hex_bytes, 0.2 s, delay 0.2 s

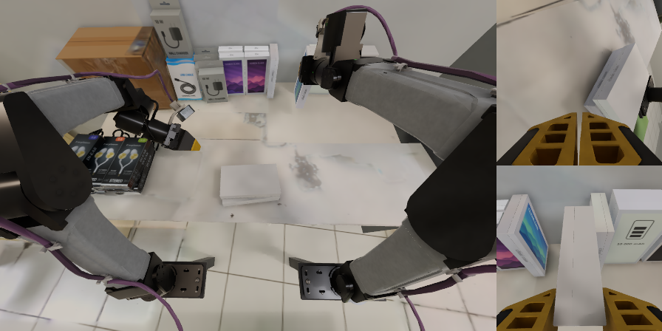R 186 323 477, 5 50 86, 100 0 -6, 28. L -162 416 264, 78 62 -6, 54 -72 -44, 0. Camera 525, -1 90 43, 100 2 0

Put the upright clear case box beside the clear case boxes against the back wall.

7E982087680080E7FDFFF800800800800800800FFF
